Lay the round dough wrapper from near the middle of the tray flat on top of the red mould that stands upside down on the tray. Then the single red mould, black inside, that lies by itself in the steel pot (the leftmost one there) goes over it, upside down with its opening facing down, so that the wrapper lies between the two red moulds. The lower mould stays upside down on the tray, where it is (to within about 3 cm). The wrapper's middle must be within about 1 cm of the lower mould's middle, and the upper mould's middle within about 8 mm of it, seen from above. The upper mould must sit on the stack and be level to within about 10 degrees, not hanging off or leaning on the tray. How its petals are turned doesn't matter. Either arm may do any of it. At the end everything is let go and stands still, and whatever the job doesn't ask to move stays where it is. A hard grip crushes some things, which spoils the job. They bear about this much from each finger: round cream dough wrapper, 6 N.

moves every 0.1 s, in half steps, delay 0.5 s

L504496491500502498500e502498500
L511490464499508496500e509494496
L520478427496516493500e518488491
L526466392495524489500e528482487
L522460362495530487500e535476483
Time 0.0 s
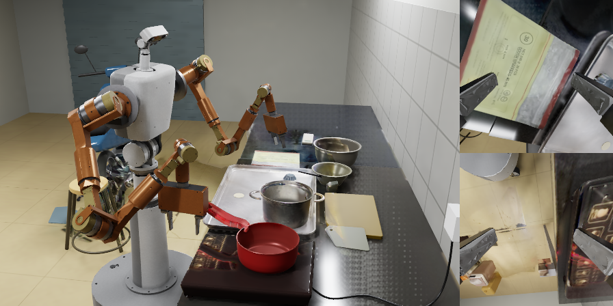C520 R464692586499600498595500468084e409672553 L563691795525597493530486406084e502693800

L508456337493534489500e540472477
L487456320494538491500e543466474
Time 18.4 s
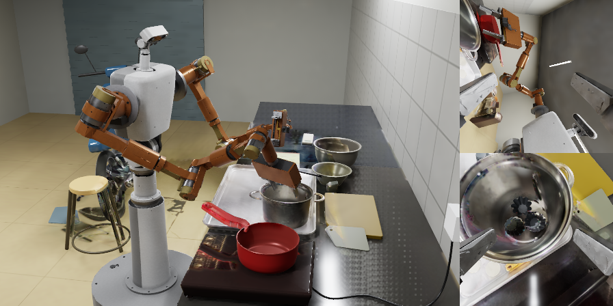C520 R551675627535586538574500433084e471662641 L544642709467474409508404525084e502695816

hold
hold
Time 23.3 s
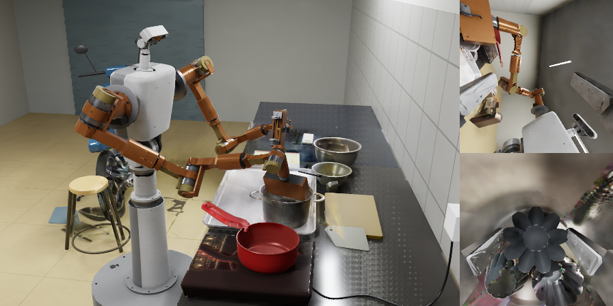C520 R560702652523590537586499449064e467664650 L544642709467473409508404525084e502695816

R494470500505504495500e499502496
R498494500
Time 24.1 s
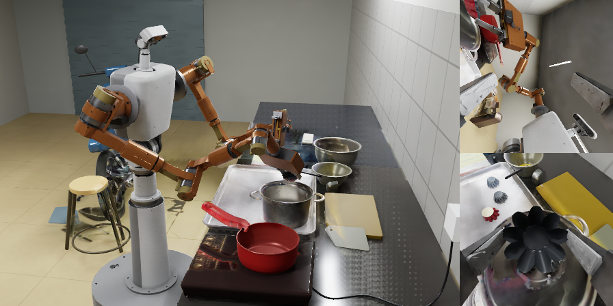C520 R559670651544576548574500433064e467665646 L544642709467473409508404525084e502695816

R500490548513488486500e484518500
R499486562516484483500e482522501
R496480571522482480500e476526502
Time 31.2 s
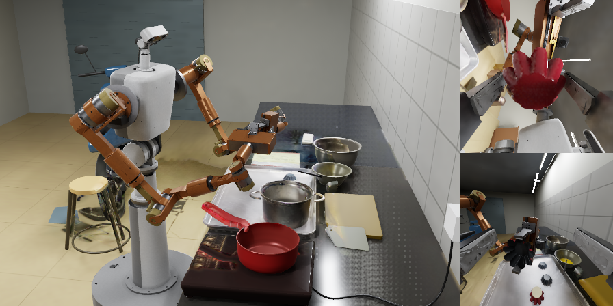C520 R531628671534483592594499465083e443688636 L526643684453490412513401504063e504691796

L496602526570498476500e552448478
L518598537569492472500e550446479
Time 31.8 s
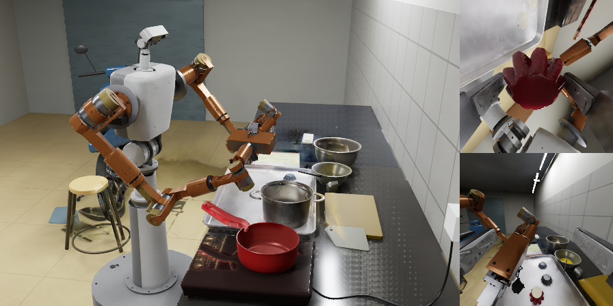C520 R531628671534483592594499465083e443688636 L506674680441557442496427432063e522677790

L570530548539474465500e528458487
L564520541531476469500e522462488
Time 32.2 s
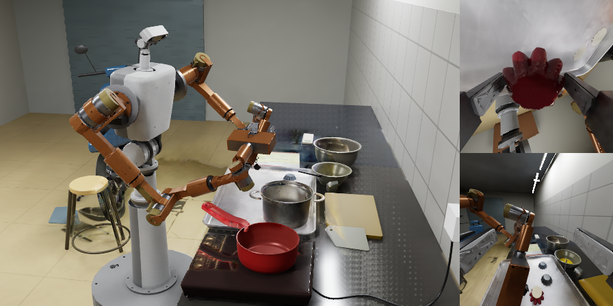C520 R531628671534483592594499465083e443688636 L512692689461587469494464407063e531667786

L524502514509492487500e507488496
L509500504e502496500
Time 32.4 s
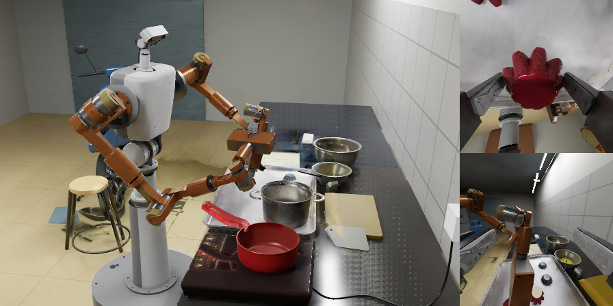C520 R531628671534483592594499465083e443688636 L520697694476595482499481402063e535662785

hold
hold
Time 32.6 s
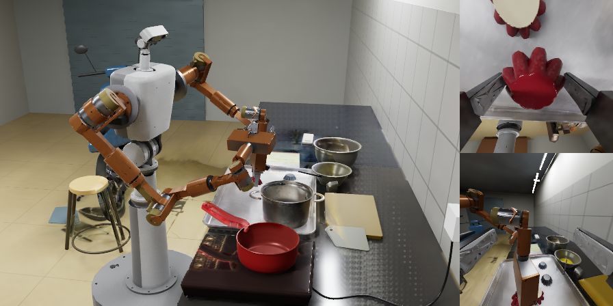C520 R531628671534483592594499465083e443688636 L527700699489599493508493401063e537658783

hold
hold
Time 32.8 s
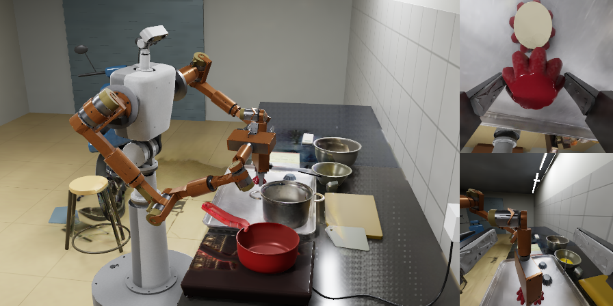C520 R531628671534483592594499465083e443688636 L532700702498600499513499401063e538655783

L511506501
L519510503
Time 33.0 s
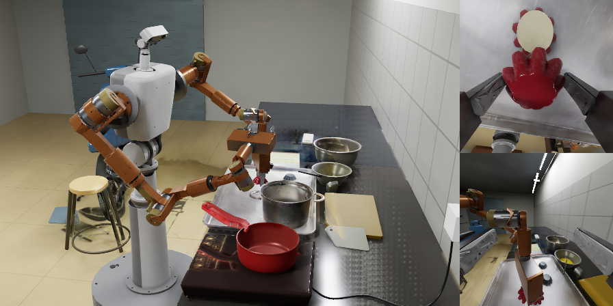C520 R531628671534483592594499465083e443688636 L533700703499600500514500401063e539655782

L522512505
L521514503
L521514503
L521512503
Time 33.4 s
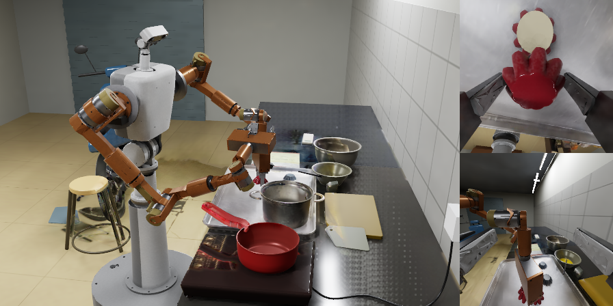C520 R531628671534483592594499465083e443688636 L533700703499600500514500401063e539654783

L522512505
L522512505
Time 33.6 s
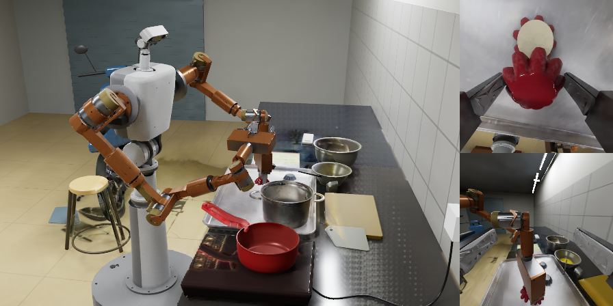C520 R531628671534483592594499465083e443688636 L535701703500600500514500401063e539654783

L519514503
L515514502
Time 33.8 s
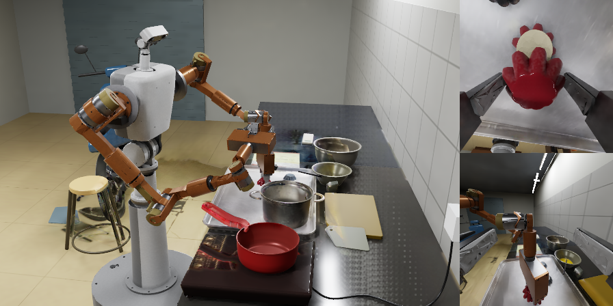C520 R531628671534483592594499465083e443688636 L537702703500600500514500401063e540654784

L509512502
L504512501
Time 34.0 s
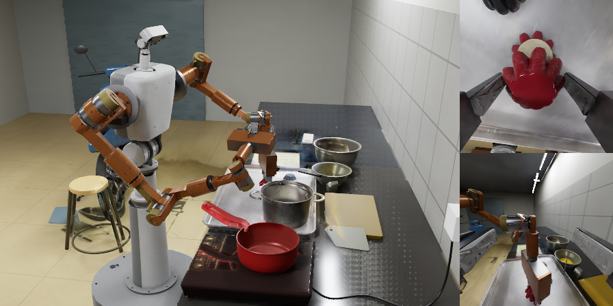C520 R531628671534483592594499465083e443688636 L540704703500600500514500401063e540654785

L502514500
L500514500
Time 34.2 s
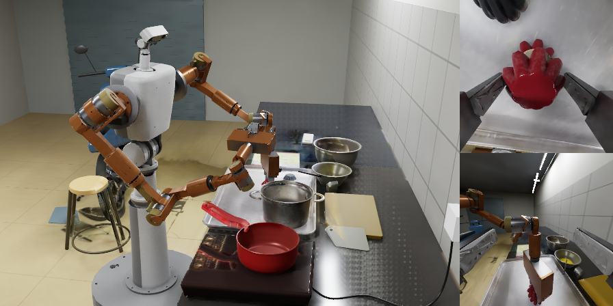C520 R531628671534483592594499465083e443688636 L543705704500600500514500401063e540654785

L500512500
L500512500
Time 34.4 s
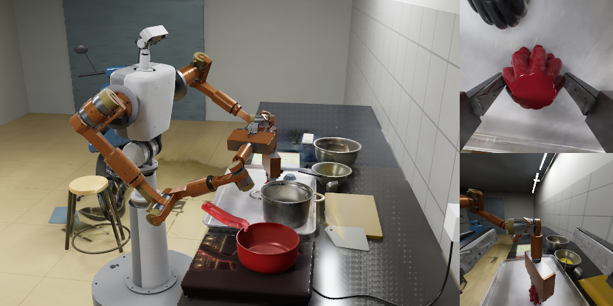C520 R531628671534483592594499465083e443688636 L544707704500600500514500401063e540654786

L500508500500500502517
L500502500500500502517
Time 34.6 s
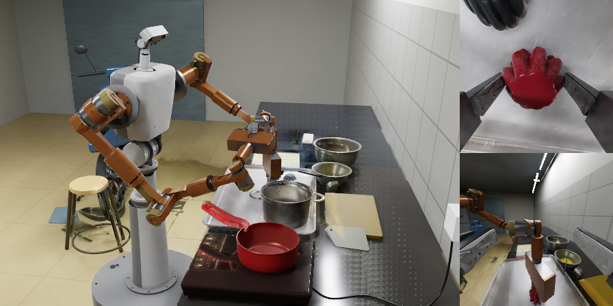C520 R531628671534483592594499465083e443688636 L544708704500600500514500401063e540655786

hold
hold
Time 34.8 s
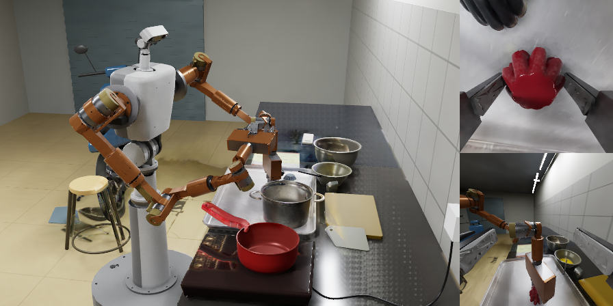C520 R531628671534483592594499465083e443688636 L545710704500600500515500401063e540655786

hold
hold
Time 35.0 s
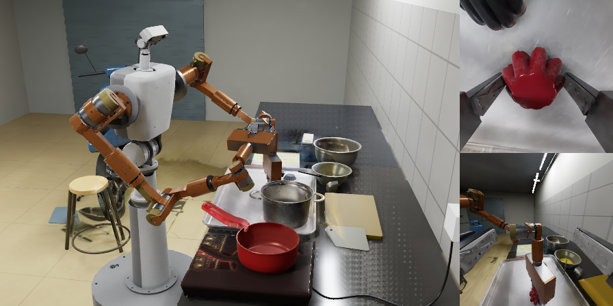C520 R531628671534483592594499465083e443688636 L545711704500600500515500401069e540656787

L500490500
L500482500
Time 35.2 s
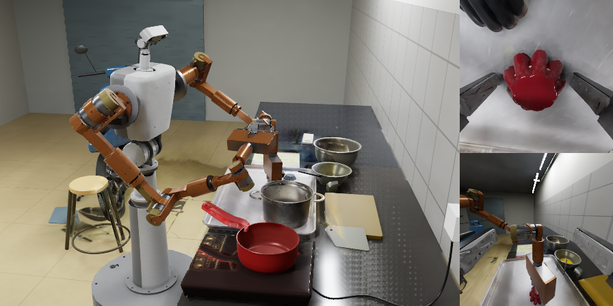C520 R531628671534483592594499465083e443688636 L545711705500600501515501401080e540656787

L500480500
L500478500
L500478500
L500478500
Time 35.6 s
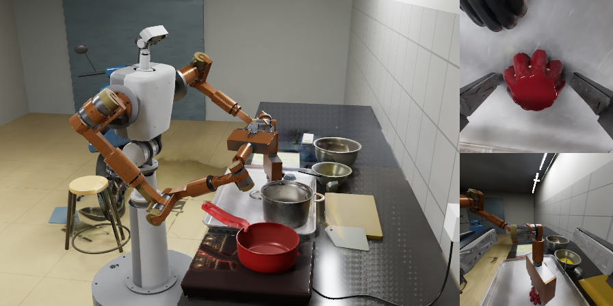C520 R531628671534483592594499465083e443688636 L545711705500600501515501401080e540656787

L500488500
hold
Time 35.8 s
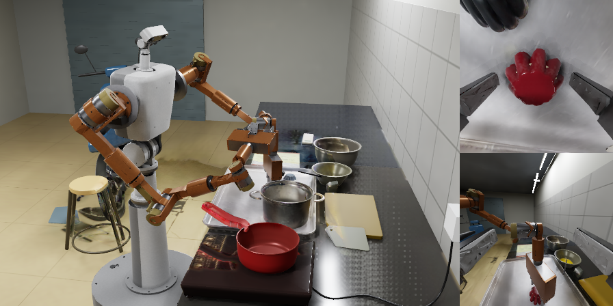C520 R531628671534483592594499465083e443688636 L545709704499600501514501401080e540655786

hold
hold
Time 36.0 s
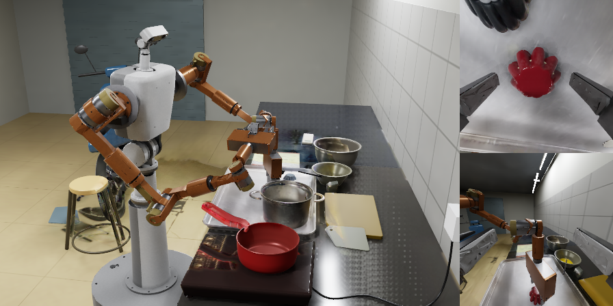C520 R531628671534483592594499465083e443688636 L545707704499600500514501401080e541654786

L491466506e512486505
L471410524e532454512
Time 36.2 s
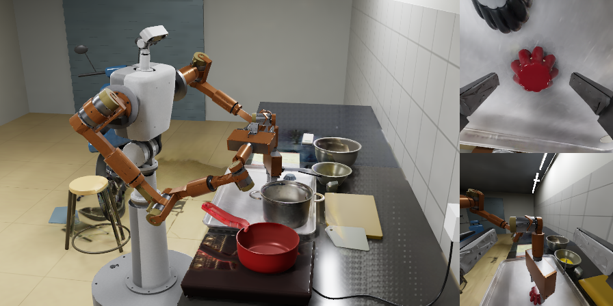C520 R531628671534483592594499465083e443688636 L545705704499600500514501401080e541653786

L468402529e537448515
L487452516e519474510
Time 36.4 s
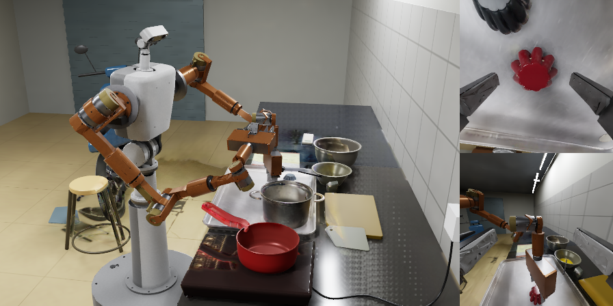C520 R531628671534483592594499465083e443688636 L545704704499600500514500401080e541653786

L499490502
hold
hold
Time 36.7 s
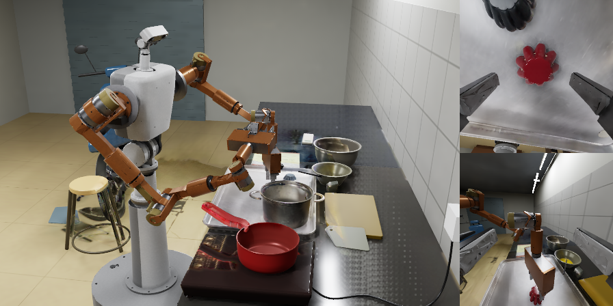C520 R531628671534483592594499465083e443688636 L542699706499600501515501401080e543651786

hold
hold
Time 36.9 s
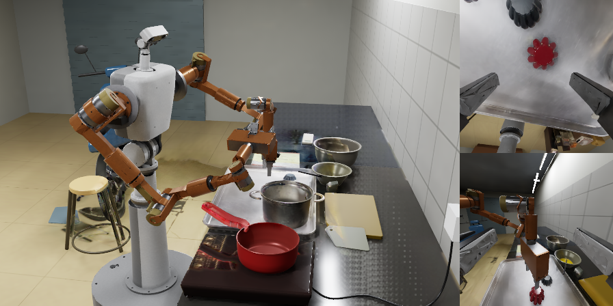C520 R531628671534483592594499465083e443688636 L540689708499600500514500401080e546646787

hold
hold
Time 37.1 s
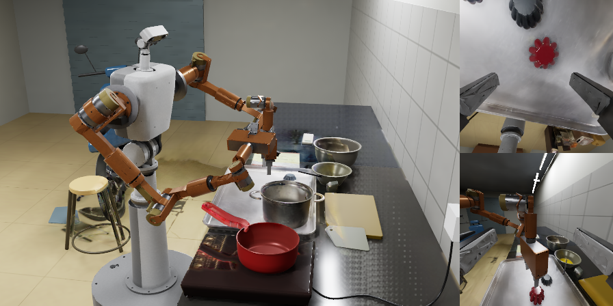C520 R531628671534483592594499465083e443688636 L539689708499600500514500401080e547645787

hold
hold
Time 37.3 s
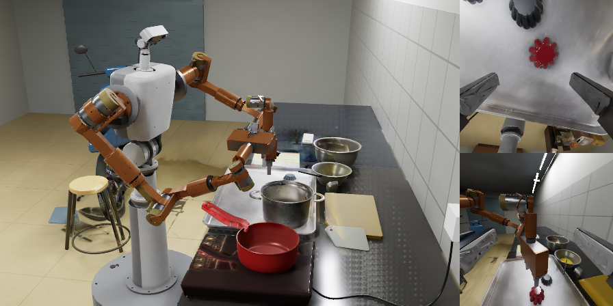C520 R531628671534483592594499465083e443688636 L540689709499600500514500401080e547645787

hold
hold
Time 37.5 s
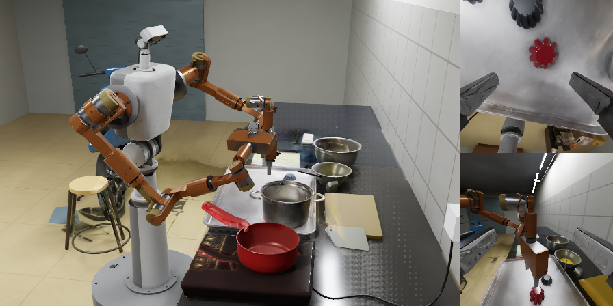C520 R531628671534483592594499465083e443688636 L540689709499600500514500401080e547645787

hold
hold
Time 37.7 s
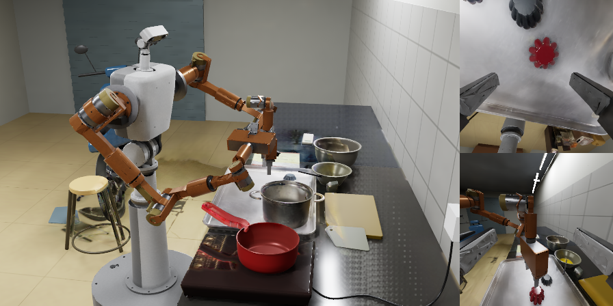C520 R531628671534483592594499465083e443688636 L540689709499600500514500401080e547645787

hold
hold
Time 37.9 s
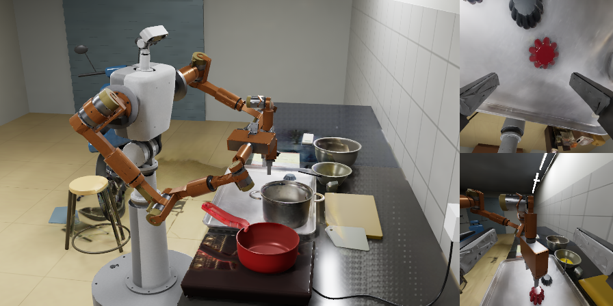C520 R531628671534483592594499465083e443688636 L540689709499600500514500401080e547645787

done
